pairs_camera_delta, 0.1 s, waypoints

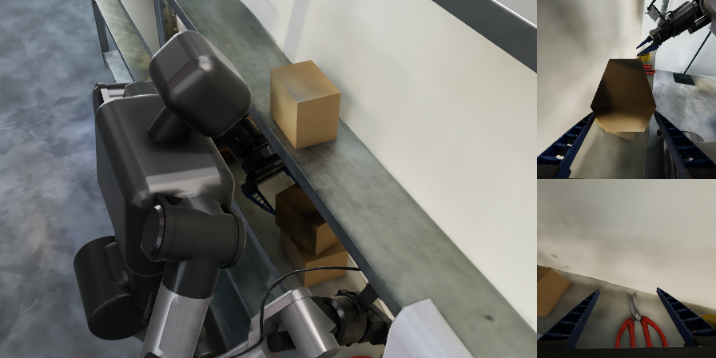R 242 280 1248, 65 10 75, 61 52 -60, 101. L 48 52 1482, 59 76 -28, -77 42 -49, 99. Camera 1163, 0 -75 -66

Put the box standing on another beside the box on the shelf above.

L: position x=+7 y=+5 z=-4 rotation rx=-0.1 ry=+0.0 rz=-0.4 grip=-4
